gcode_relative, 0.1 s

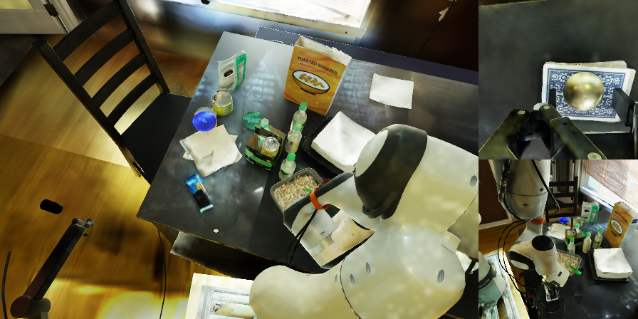R 253 -129 25, 3 -1 -100, 27 96 0, 60. Camera 8 126 1035, 46 6 -89, 12 -99 0

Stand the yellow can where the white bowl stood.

G91 G1 X-0.2 Y0.2 Z2.3 A0.0 B0.0 C0.0 S59.7
